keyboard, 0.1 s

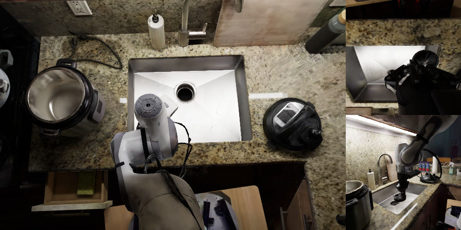R -62 927 161, 0 100 0, -100 0 -5, 9. Camera 989, 0 97 23, 100 0 0

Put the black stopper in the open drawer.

> x9
